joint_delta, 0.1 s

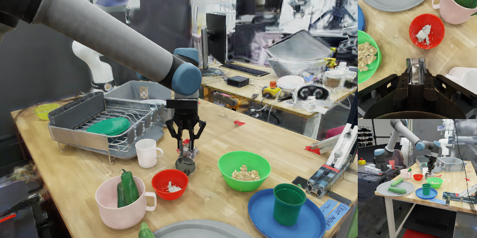R joints -189 -57 92 -115 -101 132, 615 -14 102, -20 -16 -97, -64 77 1, 24. Camera 180 -547 521, 55 72 -42, 77 -63 -5

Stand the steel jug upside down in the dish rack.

R547581362699390585499
